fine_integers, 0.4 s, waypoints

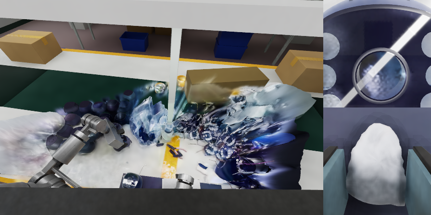R 222 -75 40, 9 0 -100, -2 -100 0, 30. L 475 241 61, 18 -27 -95, -83 -56 0, 77. Base. Camera 73 0 808, 66 1 -75, 1 -100 0
22194,-7547,4009,-31351,314,-1488,2984,47495,24137,6128,26026,-13903,4327,7714,0,0,0

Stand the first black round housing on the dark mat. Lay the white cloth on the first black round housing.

22175,-7574,8365,-30791,-4016,-1826,2479,44012,20071,11145,24980,-15490,4137,7153,-9,12,-2
